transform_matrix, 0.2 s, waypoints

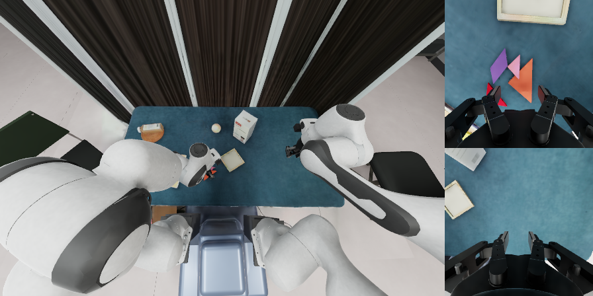R 358 -336 244, 0 0 -100, 6 -100 0, 36. L 313 100 45, -1 1 -100, -78 -63 0, 66. Camera 104 2 879, 40 1 -92, 3 -100 0
right matrix: 0.998 0.063 0.000 0.358 0.063 -0.998 0.000 -0.336 0.000 0.000 -1.000 0.244; gripper: 0.036
left matrix: 0.628 -0.778 -0.006 0.313 -0.778 -0.628 0.006 0.100 -0.009 0.001 -1.000 0.045; gripper: 0.066

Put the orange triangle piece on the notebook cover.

left matrix: 0.637 -0.771 -0.001 0.313 -0.771 -0.637 -0.005 0.100 0.003 0.004 -1.000 0.033
